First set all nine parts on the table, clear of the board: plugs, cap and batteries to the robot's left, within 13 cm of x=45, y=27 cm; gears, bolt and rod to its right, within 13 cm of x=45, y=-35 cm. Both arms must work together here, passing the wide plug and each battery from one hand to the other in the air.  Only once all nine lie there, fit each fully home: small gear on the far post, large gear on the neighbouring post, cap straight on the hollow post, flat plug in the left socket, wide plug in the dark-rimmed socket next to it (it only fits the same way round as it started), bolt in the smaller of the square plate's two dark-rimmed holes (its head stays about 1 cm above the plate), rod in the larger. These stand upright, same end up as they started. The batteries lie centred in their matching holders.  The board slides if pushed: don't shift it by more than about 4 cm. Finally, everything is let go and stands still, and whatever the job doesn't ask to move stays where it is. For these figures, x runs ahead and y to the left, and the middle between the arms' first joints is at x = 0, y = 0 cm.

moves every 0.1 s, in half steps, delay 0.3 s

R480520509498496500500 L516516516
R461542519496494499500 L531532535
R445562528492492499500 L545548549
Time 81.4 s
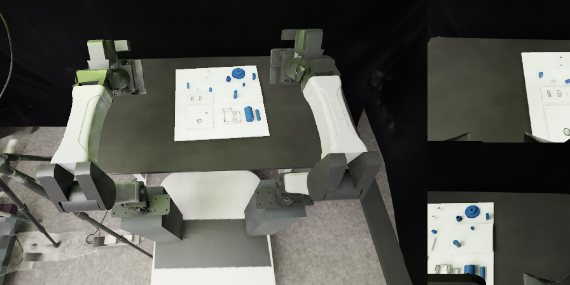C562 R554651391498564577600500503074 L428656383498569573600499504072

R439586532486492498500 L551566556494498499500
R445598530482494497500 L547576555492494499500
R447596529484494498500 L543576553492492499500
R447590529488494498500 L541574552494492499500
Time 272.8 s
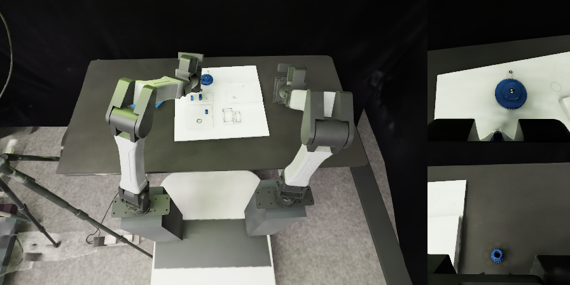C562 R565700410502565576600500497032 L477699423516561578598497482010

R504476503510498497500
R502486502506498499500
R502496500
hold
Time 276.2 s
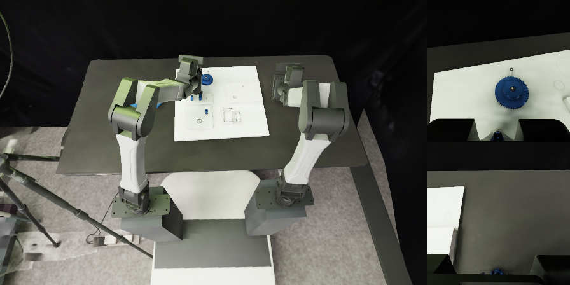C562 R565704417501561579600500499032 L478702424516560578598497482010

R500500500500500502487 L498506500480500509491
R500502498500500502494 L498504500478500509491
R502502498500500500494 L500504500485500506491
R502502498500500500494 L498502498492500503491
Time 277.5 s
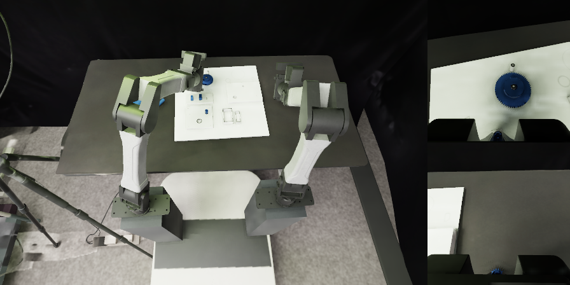C562 R565704417501562579600500498013 L478703424513570570598499482010

R501476496
R501476496
R500478500
R500484502
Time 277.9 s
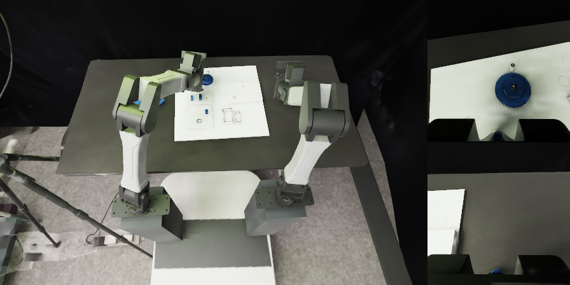C562 R565702417501562579600500498013 L478703424513570570598499482010

R500494500
R501504496
R499506496
R500504498
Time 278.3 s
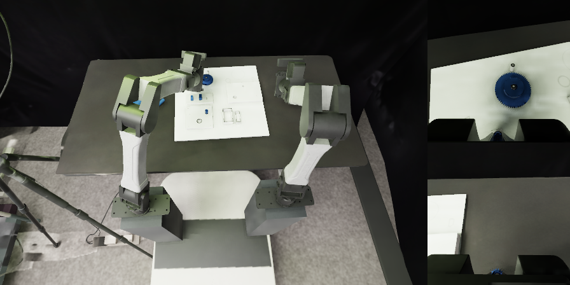C562 R565699418501560580600500498013 L478703424513570570598499482010

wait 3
R496476499 L500502500500500502517
R492450501 L500500500500500502517
R468444514502496500490 L500502500500500500516
R443446530504492501490 L501496506
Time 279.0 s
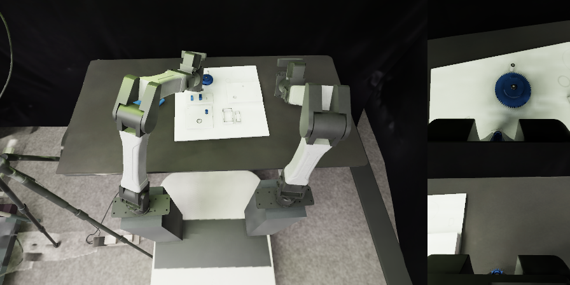C562 R565699417501561579600500498013 L478703424513570570598499482010

R422472535504490501490 L503468508507500497500
R415498528498490502490 L504444503507500497500
R422518525494492501490 L504422499505500497500
R427528528492494501490 L504398499507500495500
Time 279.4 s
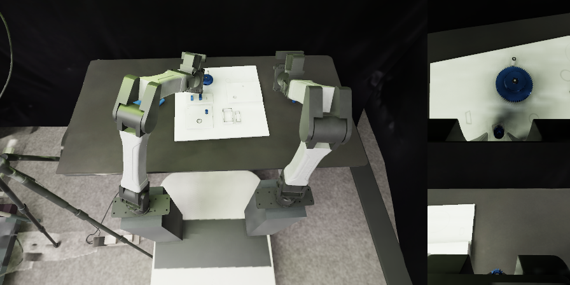C562 R558689421498558582600500503013 L477704423512573568598500482025

R429530530492496499490 L481400493511508494505
R427526530494496499490 L458414484515514494505
R426522534496494499490 L439438473515522494505
R426520534496494499490 L421466470512524498500
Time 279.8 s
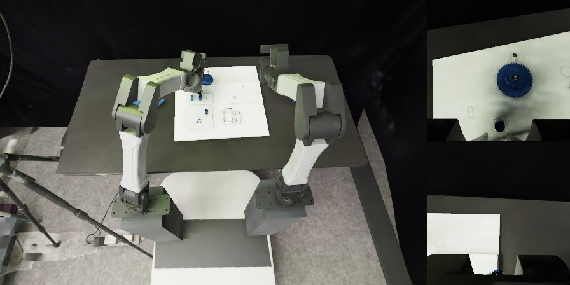C562 R545688426492558581600501510013 L476700421512575565598501482026

R426522534496494499490 L425476475512526498500
R426524534496494499490 L436472479515530496500
R425528532494494499490 L444462480519532495500
R425530532494494499490 L444454482523534495500
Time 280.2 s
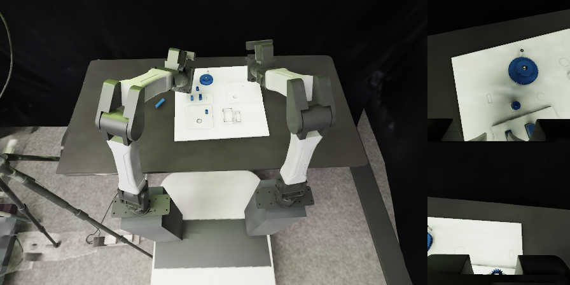C562 R532688432487557581599501515013 L463697414517575564597499475029

R425530532494494497490 L442454484523534495500
R425530530494494497490 L440458481523534497500
R423530529494492497490 L440464479521534497500
R423532529494492497490 L441468475520534499500
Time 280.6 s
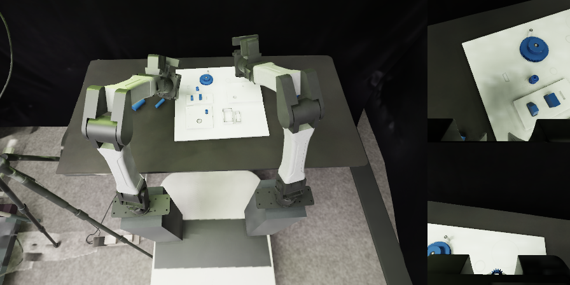C562 R519687437482556581598501521013 L452697408526575561593497463029

R425534530494492497490 L441470473518534499500
R425536528494494497490 L442474469516536500500
R451538517492496497490 L465476475514530500500
R456540514492496497490 L479492479512524500500
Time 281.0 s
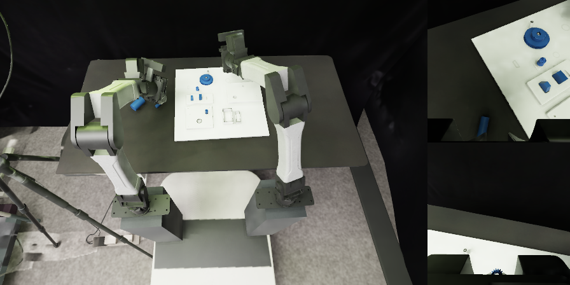C562 R506687443477554581596501526013 L439696404535572561588497453029

R462540513490498497490 L488502482512518500500
R459538516492498497490 L490508484510514499500
R464540509492498497490 L489502492512510500500
R469548502493498495490 L489492505514506502500
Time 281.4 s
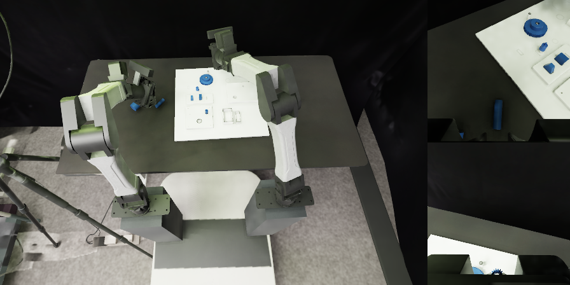C562 R498686447475554580596501529013 L433698400542570558583497444029

R478554501493498495490 L495486509514506502500
R483558506493500495490 L498484512512504502500
R483558506493500495490 L498484512512504502500
R483554506492500497490 L498484512512502502500
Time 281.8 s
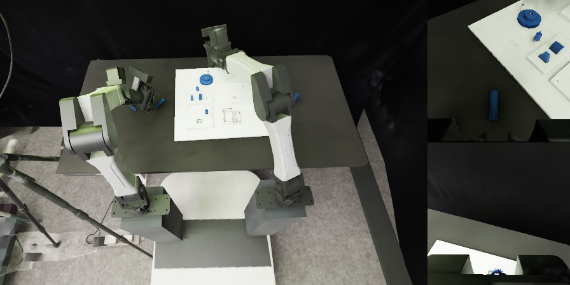C562 R493687449473554580595501531013 L432700398543570556581497442029

R481550503494500497490 L498484512512502502500
R481546503 L499486510510502501500
R483544504 L499486506508500501500
R487540504 L497486504
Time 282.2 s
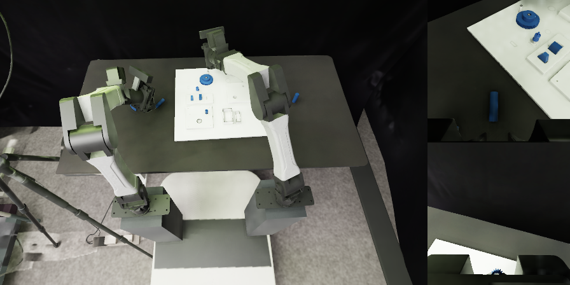C562 R491690450473555579595501532013 L432700399544569557581498441029

R492538501 L498488502
R494538501 L498492502
R494536501
R494534499
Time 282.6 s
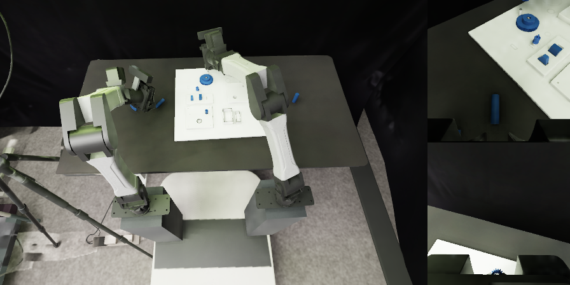C562 R490691450473555579595501532013 L432698399544568559580500440029

R496524497
R498506500
R500496502
R502494502
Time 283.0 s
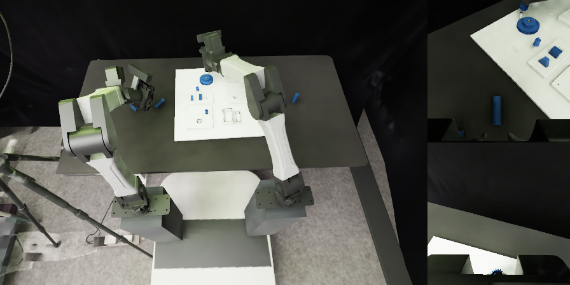C562 R489696450474557578595500532013 L431698400544567560580501440029

R500494502
R500494502
R500494502
R502496502
R500494502
R500496502
R500496502
R500496502
R501498504 L509510509
R503502505 L517516521
R503502505 L523524534
R503502505 L526530542
R502504502 L519522539
R502504502 L514512542
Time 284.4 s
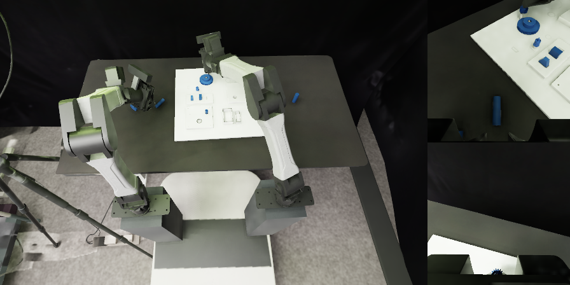C562 R489696450474557578595500532013 L433700400544568559580499440029

R502504502 L509504548508498501500
R502504502 L509504548508498501500
R500504500 L510510540
R500504500 L509512534
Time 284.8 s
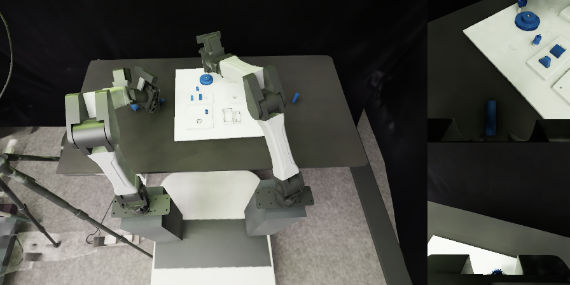C562 R489696450474557578595500532013 L435703402545568558580498440029

R500504500 L510512532
R500506500 L508514531
R500506498 L508514529
R500506498 L506516529
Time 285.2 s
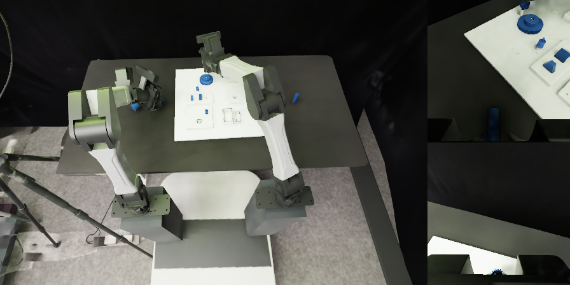C562 R489696450474557578595500532013 L436705405545567559580498440029

R500506498 L506510527
R500506498 L504508525
R500506498 L505504523
R500506498 L505504521
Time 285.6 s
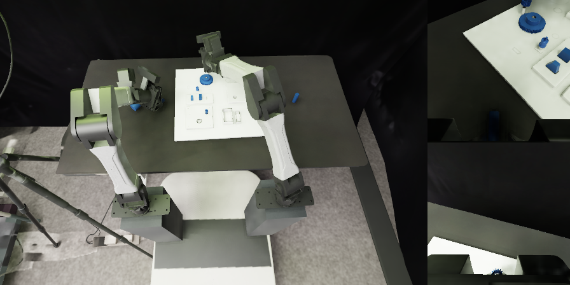C562 R489696450474556578595500532013 L437707406545567559580498441029

R500506498 L505504521
R500506498 L505504519
R500504498 L504502517
L500498512
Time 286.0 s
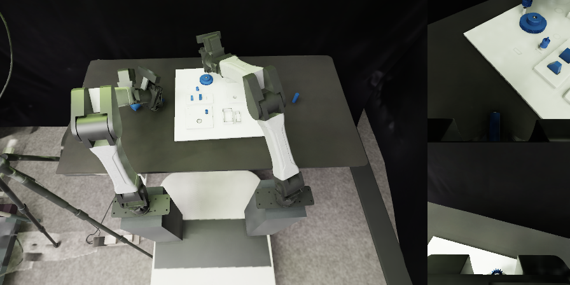C562 R489696450474557578595500532013 L437707407545567559581499441029

L497496508
L497498504
hold
hold
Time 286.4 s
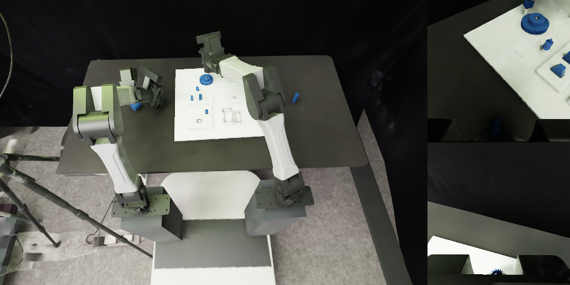C562 R489696450474557578595500532013 L437707409544567560581500441029

hold
R502502500 L500502498498500500477
R504504501500498498490 L500502498498500500477
R504502501 L500500498498500500487
R504504501 L500500498498502500495
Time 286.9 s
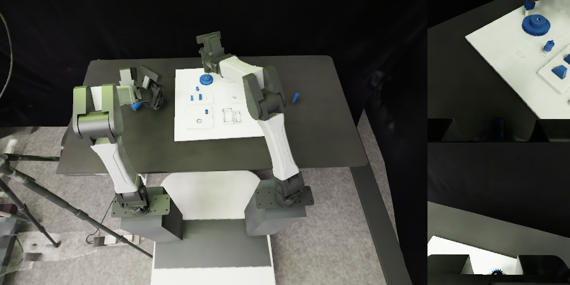C562 R489696450474557578595500532013 L437707409544567560581500441015

R504504501 L500502498498502500495
R504504501 L501502496498500500495
R502504500 L501496494
R502504500 L501490494
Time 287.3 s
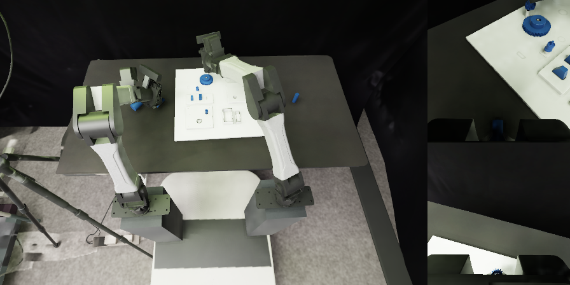C562 R489696450474557578595500532013 L437707409544567560581501441011

R502502500 L501484494
R502502500 L500476498
L500470500
L500464502
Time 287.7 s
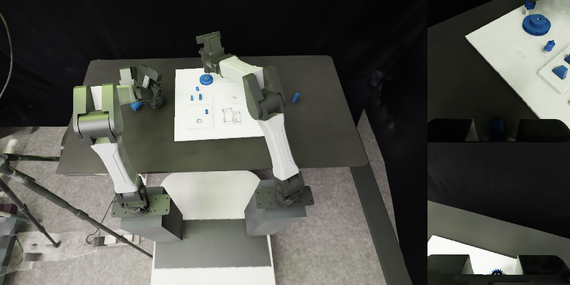C562 R489696450474557578595499532013 L437707409544568559581499441011

L500464502
L500466502
L500468502
L499468504506500503490
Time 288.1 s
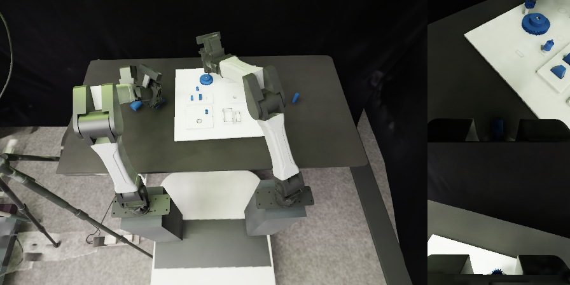C562 R489696450474557578595499532013 L437707408544569558581498441011

L499466506508500501490
L499470506508500501490
L499480506
L499494504
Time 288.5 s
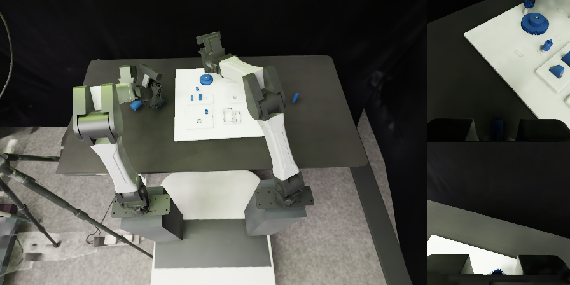C562 R489696450474557578595499532013 L437705408544569558581498441011

hold
L500506500
L500506500
L500506500
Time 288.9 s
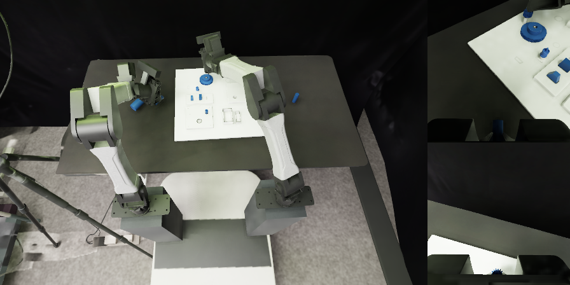C562 R489696450474557578595499532013 L437702409544567560581500441011

L500504500
L500504500
L500504500
L500504500
L500504500
R500502500 L500504500
R498506498 L500504500
R498506498 L500504500
R498508498 L500504500
R498506500 L500504500
R498506500 L500504500
R498504500 L500504498
R498504502 L500504498
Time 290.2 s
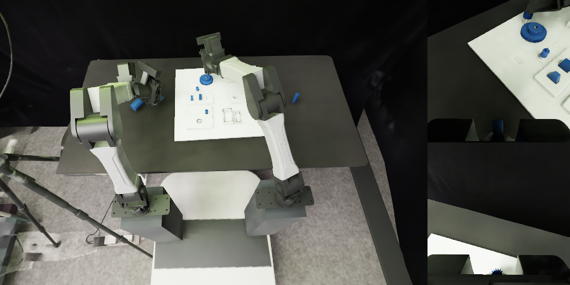C562 R489698450474557578595499532013 L437702409544567560581500441011

R498504502 L500504498
R498506502 L500504498
R498506500 L500504498
R498508500
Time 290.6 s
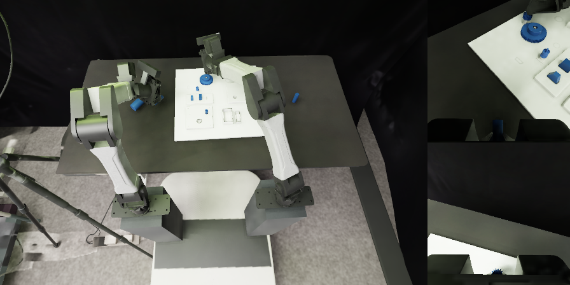C562 R489698450473557578595500533013 L437702409544567560581500441011

R500506500
R500504498
hold
hold
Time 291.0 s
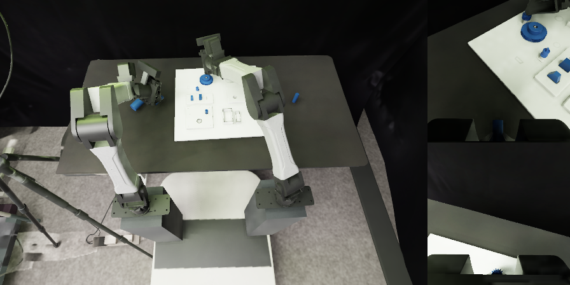C562 R489699451473557578595500533013 L437702409544567560581500441011

hold
R500504498498502500490
R498506498
R498506500498508500490
R498508500496514499490
R500508502494518499490
R504506503494522497490
R504502501494522497490
R504496501494524497490
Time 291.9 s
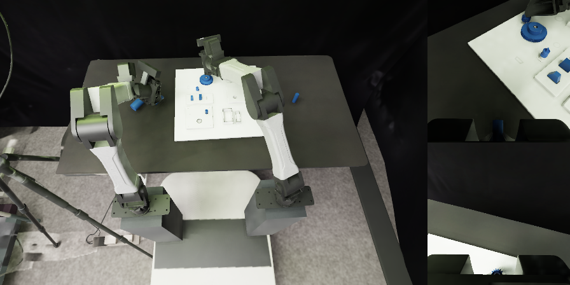C562 R489701451476558578596501529013 L437702409544567560581500441011

R504494501495524495490
R504496501495524495490
R504494501497518495490
R504494499498512498490
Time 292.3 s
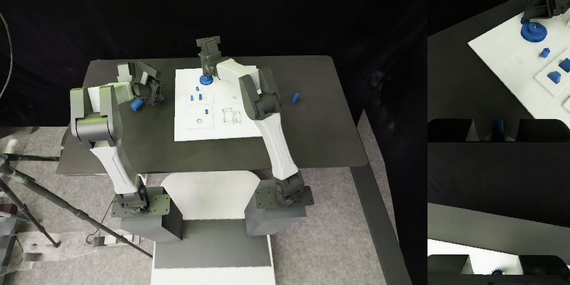C562 R489702451482559578598501521013 L437702409544567560581500441011

R504492499498508498490
R504492501498506498490
R504492499498506498490
R504492501
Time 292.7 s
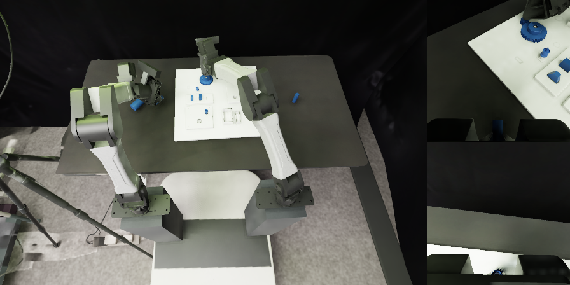C562 R489702451487560579599501516013 L437702409544567560581500441011

R504494501
R504494501
R502496500
R502496500
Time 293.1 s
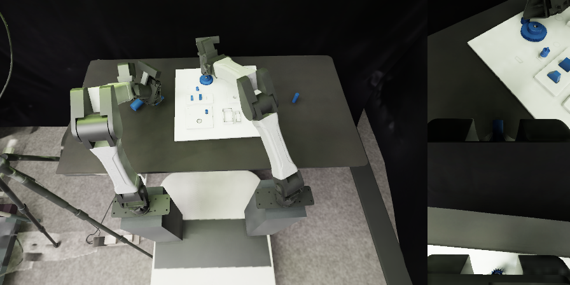C562 R489702451488561578599500514013 L437702409544567560581500441011

R502498500
hold
hold
R500502500
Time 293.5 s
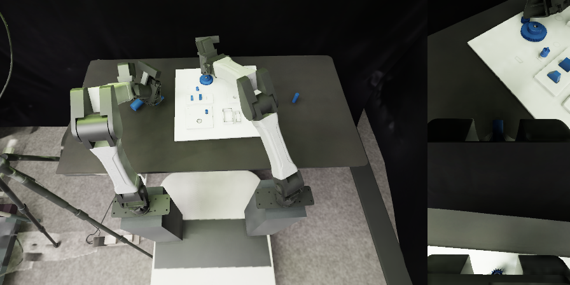C562 R489702451489561578599500514013 L437702409544567560581500441011

R502506498
R502506498
R500506498
R500506498
R500506498
R502506498
R502506498
R502506498
R500506498
R500506498
R500504498
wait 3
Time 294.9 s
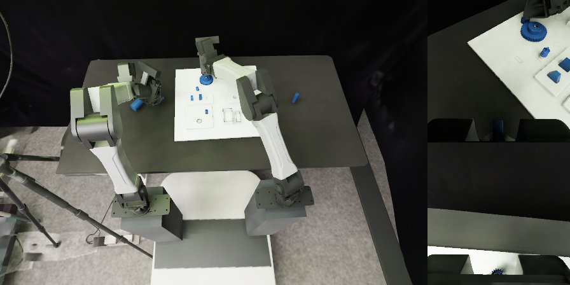C562 R489702451489561579599500513013 L437702409544567560581500441011

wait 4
R498500498500498500516
R498500498500498500516
R498500498500498500515
R496492501
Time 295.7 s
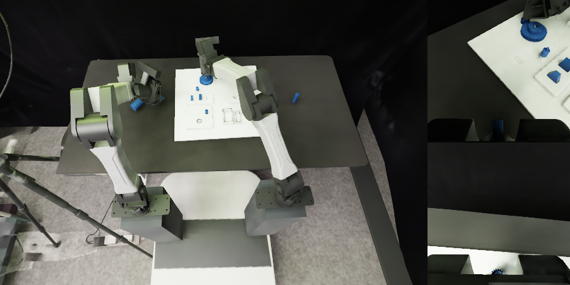C562 R489703451490561578599500514022 L437702409544567560581500441011

R496470499
R497450495
R497434492
R500416488
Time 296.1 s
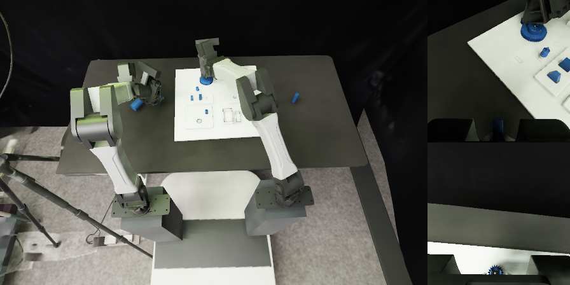C562 R489704450490562578599499514027 L437702409544567560581500441011

R514402486503502505507
R526392488505504505507
R547408481505506507500 L502472500
R567434471503506507500 L504444499
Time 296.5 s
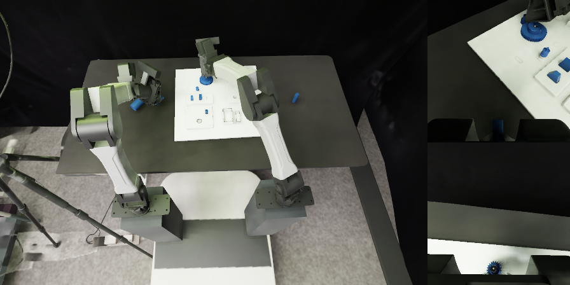C562 R491699447491564576599498514033 L437702409544567560581500441011

R585462468499508504500 L527434492500494500490
R588474476501508504500 L550424493504488501490
R580472481505508507500 L572430492508482499490
R571462482509504507500 L581450487508478497490
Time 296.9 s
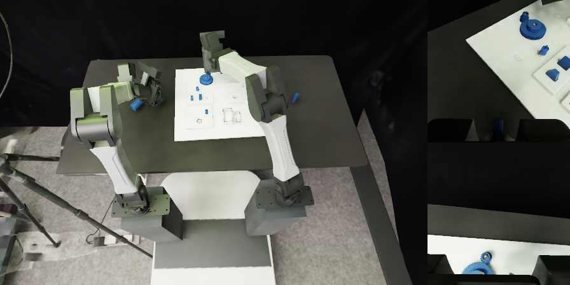C562 R500692442493566575599498511035 L438702407544569558581498441011

R567452483511504510500 L575474483505472497490
R565446487513504510500 L569484486505468497490
R568448490513504510500 L568476492508466497490
R570454488513504508500 L569466498515464496490
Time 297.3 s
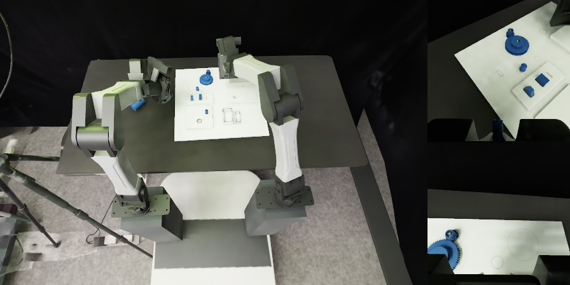C562 R515695434498570571600496506035 L452696404541568561583499445011

R571460486511502508500 L568460502517464496490
R571464484509502507500 L568458504517464494490
R569464484509502507500 L568462502515464494490
R569464484509502505500 L567464498515464494490
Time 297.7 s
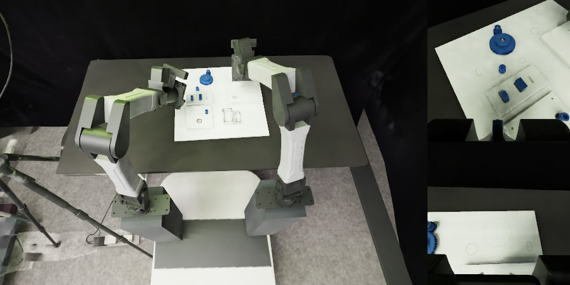C562 R528693429501571571600497502035 L466698400534569564589500454011

R569464482509502505500 L567468496513464494490
R571466482509502505500 L567470498513464494490
R571468482509502505500 L569474500511464494490
R573470482510502503500 L572474504511464494490
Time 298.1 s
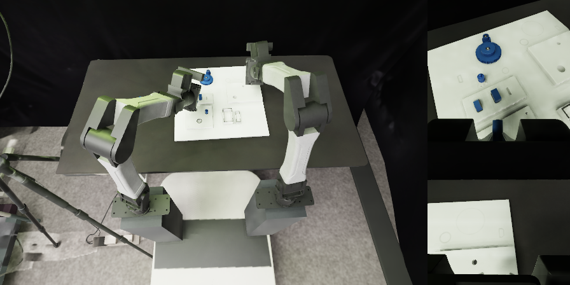C562 R541693423503572569600498498035 L479696397526566571593502464011

R571470482508502503500 L574474505511464494490
R571472482508502503500 L571476500509464493490
R574472480508502503500 L567480496507464495490
R574476474506500503500 L568484492507464495490
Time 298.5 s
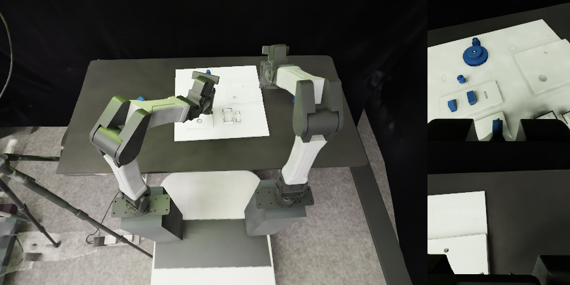C562 R555693417505574568600498494035 L493695394518563576597502475011

R575478472504500501500 L566488489507466497490
R573480472504500501500 L566488487507466497490
R543482482 L537488493504472499490
R537486481502498502500 L531490494504472499490
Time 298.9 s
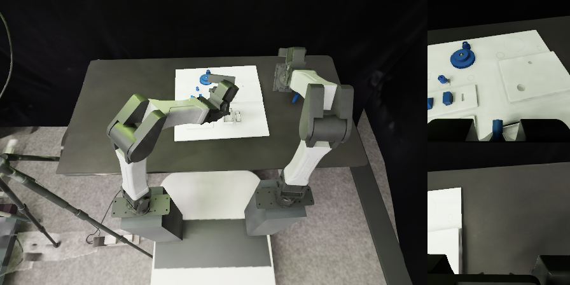C562 R569692413508574567599499490035 L507694392510559580599500487011

R535488485 L525492496504474499490
R537490483502498502500 L531494496504474499490
R530488486 L525494496502482500490
R518496490 L515500494502488500490
